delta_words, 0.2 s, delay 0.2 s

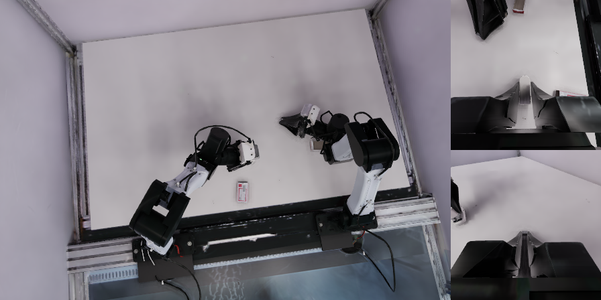R 214 1142 343, -90 13 41, 42 0 91, 11. L 81 1124 205, 86 50 11, 14 -1 -99, 22. Camera 1163, 0 98 20, 100 0 0

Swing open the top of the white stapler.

R right 1 down 2 away 1 tipaway 0 open 12 L right 0 close 22
